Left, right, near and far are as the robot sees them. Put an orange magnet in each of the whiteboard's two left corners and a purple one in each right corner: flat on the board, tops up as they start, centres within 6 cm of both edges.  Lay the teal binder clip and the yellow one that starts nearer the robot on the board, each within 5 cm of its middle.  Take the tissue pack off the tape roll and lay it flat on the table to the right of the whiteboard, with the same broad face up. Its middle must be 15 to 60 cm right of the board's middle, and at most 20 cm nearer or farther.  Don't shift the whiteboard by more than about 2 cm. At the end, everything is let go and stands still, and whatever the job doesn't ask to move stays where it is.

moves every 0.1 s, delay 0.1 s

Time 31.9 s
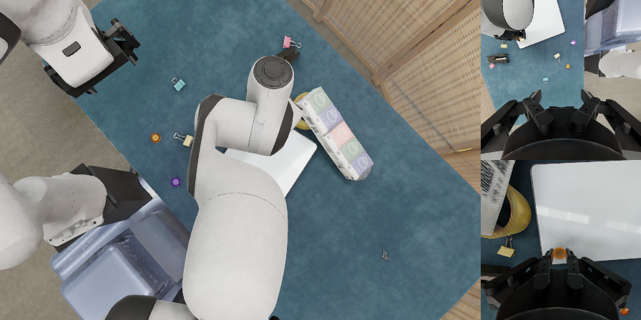C584 R514702301500600497439498421027e489575207 L440629307500600501421500439085e354554223

R503509515503500501531
R502507515503500501531
R502506515503500501523
R502491514503500501538
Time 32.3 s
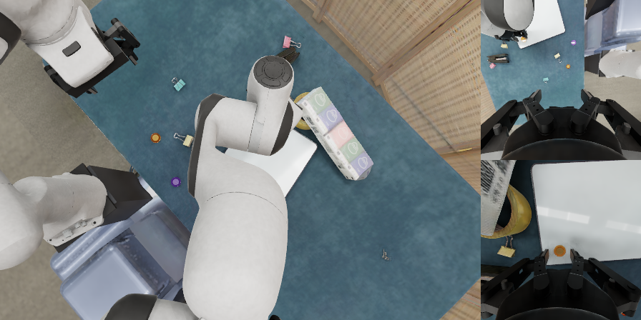C584 R515702301500600497439498421052e489575207 L440629307500600501421500439085e354554223

R502479513503500501527
R501469512503500501527
R499469509502500501515
R498470506
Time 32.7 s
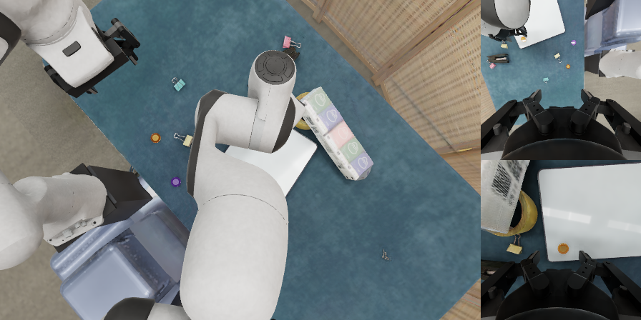C584 R516698303502600499439500421083e488574206 L440629307500600501421500439085e354554223

R496474505
R495479505501500503500
R494484505501500503500
R494487505501500504500
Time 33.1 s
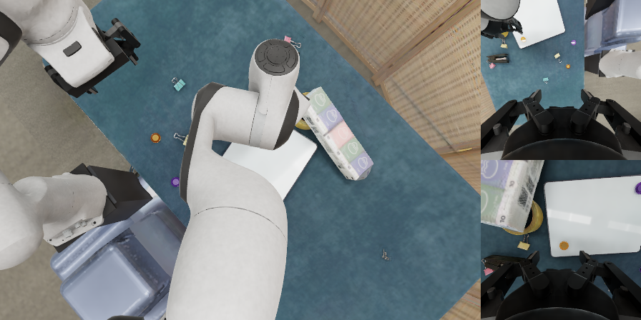C584 R517689303503600499439501421085e487570203 L440629307500600501421500439085e354554223

R494489505501500504500
R494490505501500504500
R494490506502500504500
R494489507502500504500
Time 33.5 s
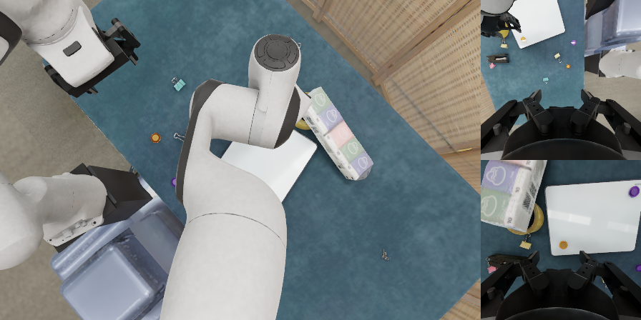C584 R517686303503600498439501421085e486569202 L440629307500600501421500439085e354554223

R493491506502500504500
R493494506501500504500
R493497506501500505500
R494499506501500505500
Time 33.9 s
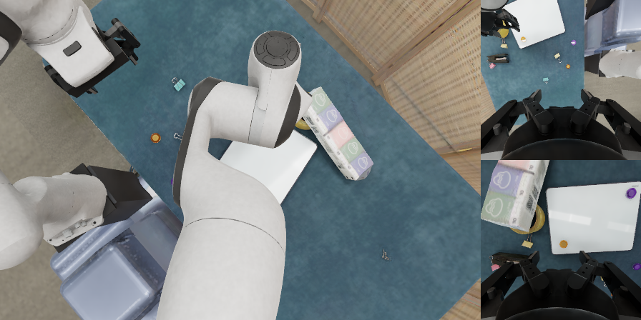C584 R517684303504600498439501421085e485568201 L440629307500600501421500439085e354554223

R494499507502500505500
R494499507502500505500
R495499507502499504500
R498500505501499503500
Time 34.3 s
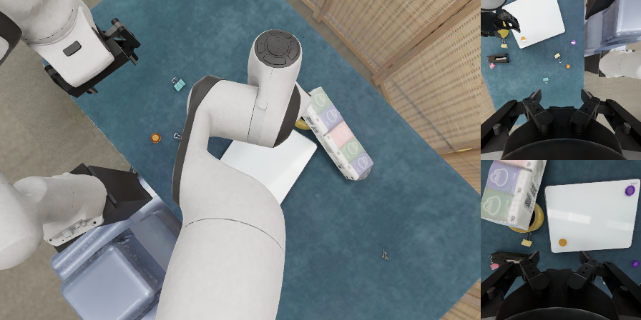C584 R515683304502600499438500421085e485568201 L440629307500600501421500439085e354554223

R500502503
R501503502
R501504502
R500504502
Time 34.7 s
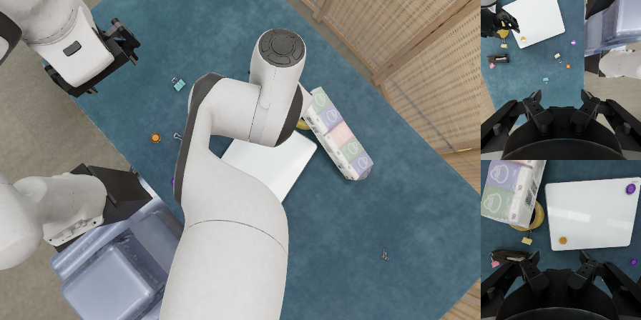C584 R515683304500600500439500421085e486568201 L440629307500600501421500439085e354554223

R500503502
R500502502
hold
hold
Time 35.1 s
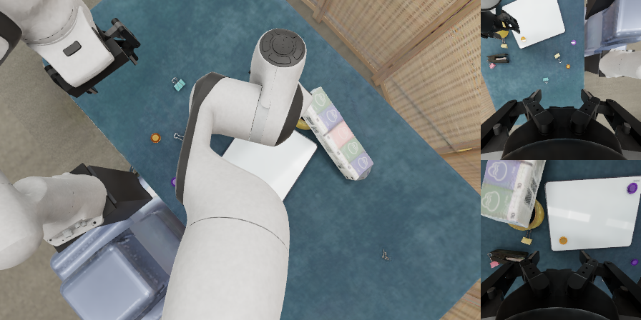C584 R515684305499600500439499421085e486569202 L440629307500600501421500439085e354554223

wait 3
R503487498501501500500
R506474497502501501500
R518470493503503502500
R529468487503504503500
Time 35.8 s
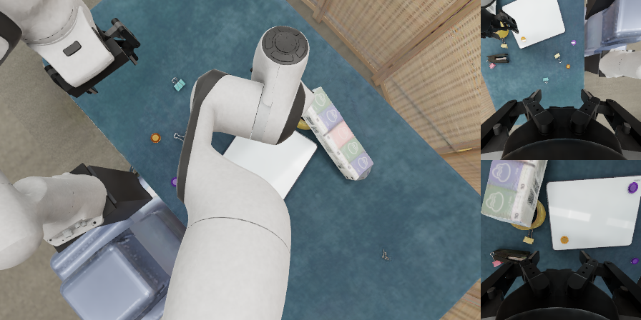C584 R516681306499600501438500421085e487568201 L440629307500600501421500439085e354554223

R538475483504505503500
R542483480504505504500
R542491480504505504500
R540495481504505504500
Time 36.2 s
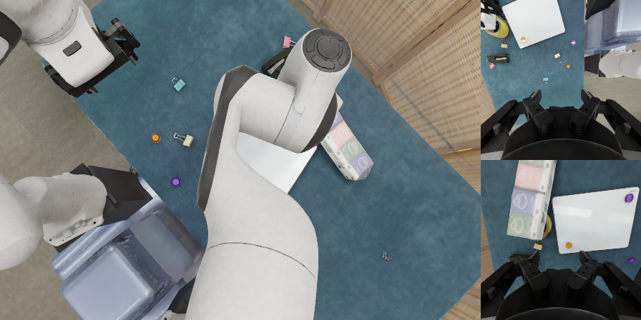C584 R528675302495600505435500424085e490566197 L440629307500600501421500439085e354554223

R539496483504505504500
R539496485504505504500
R540497487505505503500
R541498488505505503500
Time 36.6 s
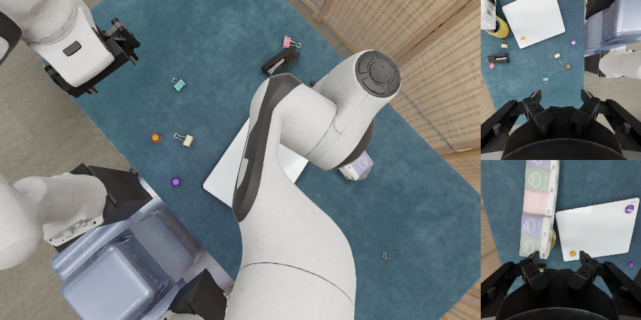C584 R542674296490599509430500428085e495566194 L440629307500600501421500439085e354554223

R542500488505505504500
R543501489505505504500
R544504490504505504500
R543506490504505504500
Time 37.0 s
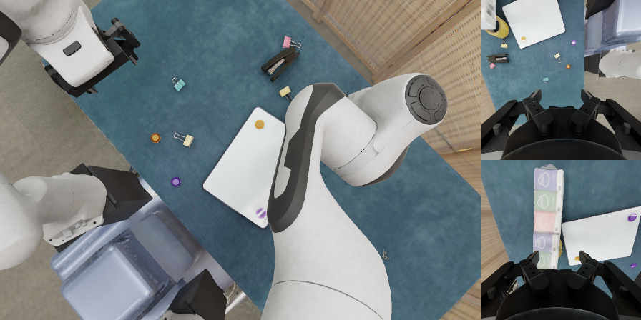C584 R555673292487598514427501432085e500568192 L440629307500600501421500439085e354554223

R530506495503504503500
R525511496503503503500
R520514498502503503500
R519515498502503502500
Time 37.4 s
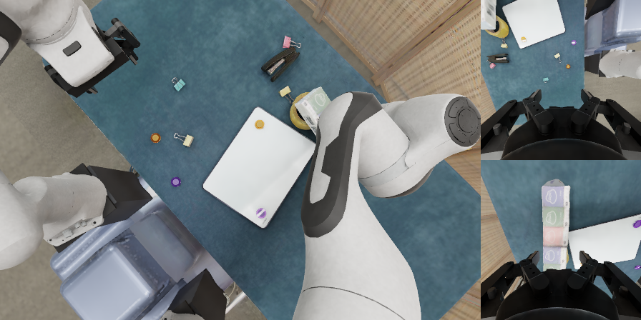C584 R563675289485597518425500434085e504570191 L440629307500600501421500439085e354554223

R515512499502502502500
R511512500
R507512501
R504512502
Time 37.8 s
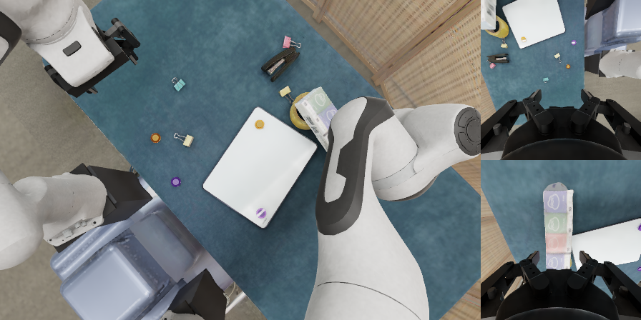C584 R567679288483597519424499436085e507573191 L440629307500600501421500439085e354554223

R503512502501502500500
R504511502
R505511503502502499500
R506511503502502499500
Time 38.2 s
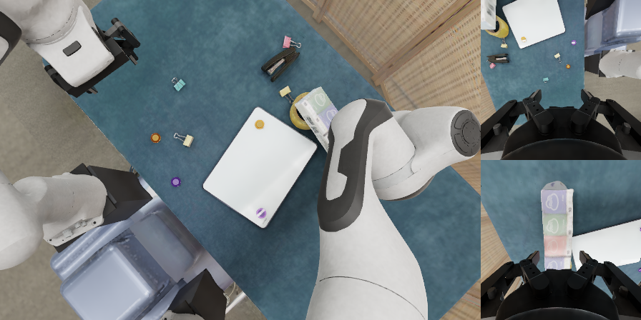C584 R567682288482597518423498436085e508575192 L440629307500600501421500439085e354554223

R506510502502502499500
R505507502
R505504502
R505502503
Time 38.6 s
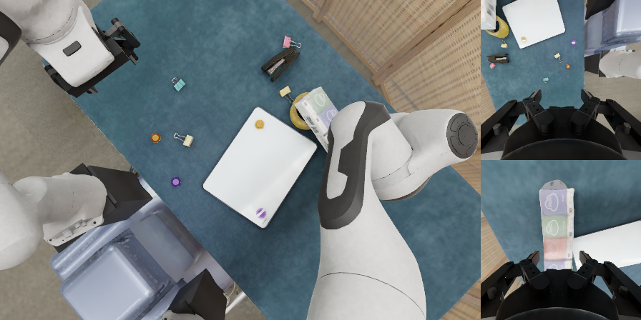C584 R567685288481596519423497436085e509576192 L440629307500600501421500439085e354554223

R505501503
R504501502
R502501501
hold
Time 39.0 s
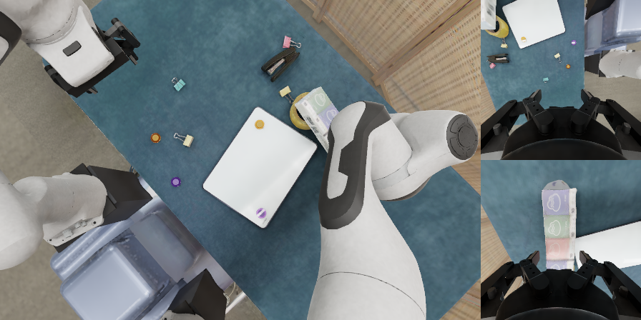C584 R569685289483596520422499437085e509576193 L440629307500600501421500439085e354554223

hold
hold
hold
R500505501500498500500
R501510503500497500500
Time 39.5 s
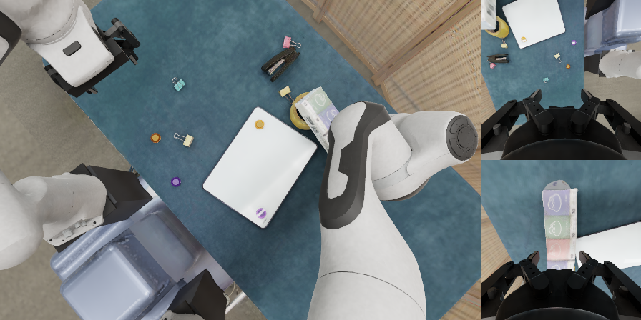C584 R569685289483596521422500437085e509576193 L440629307500600501421500439085e354554223

R500515504
R500517505
R499518506
R499517506
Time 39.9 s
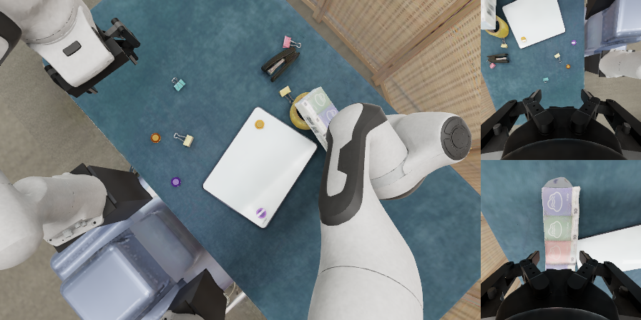C584 R568689289482596520424500435085e510578193 L440629307500600501421500439085e354554223

R500511505
R500509505
R500507504
R499508505
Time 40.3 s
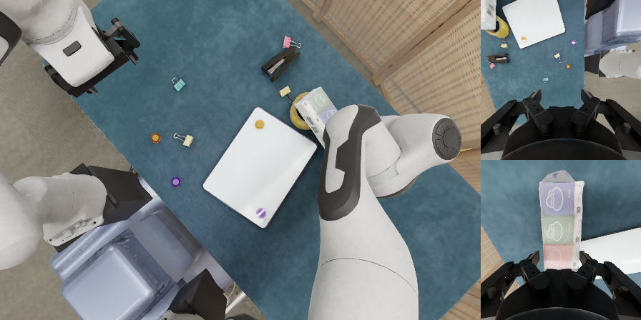C584 R568693290482596521424499436085e511580195 L440629307500600501421500439085e354554223

R499506504
R499507504
R498508504
R498507503
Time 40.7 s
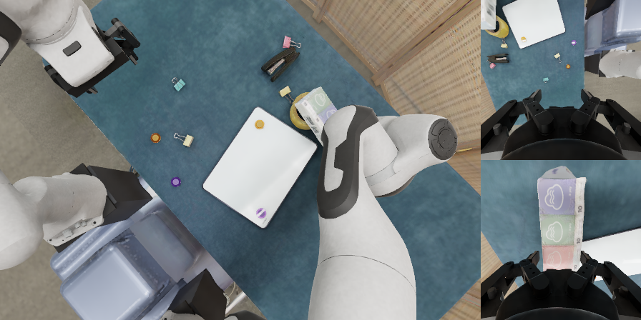C584 R568695290482596521423499436085e512581195 L440629307500600501421500439085e354554223

R498506502
R498504502500499499460
R499502501500499499460
R499501501499499499460
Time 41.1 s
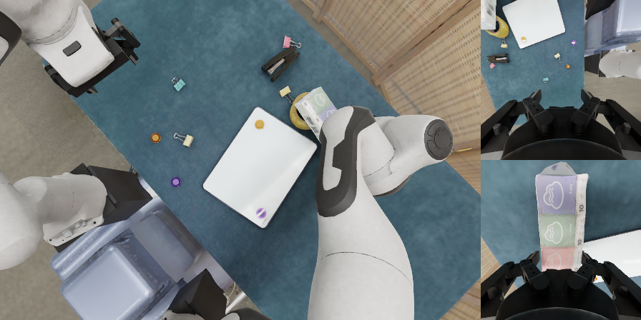C584 R567697291482596521424499435077e512582196 L440629307500600501421500439085e354554223

R499500501499500499460
R498501500499500499460
R498501500499500499460
R498501500499500499460
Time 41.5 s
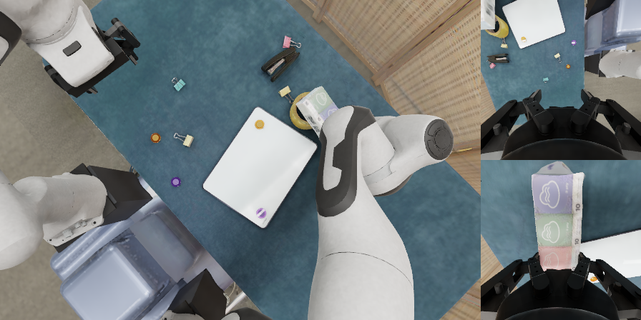C584 R567697291482596521424500435065e512582196 L440629307500600501421500439085e354554223

R498501500
R498501500
R499501499
R499501498
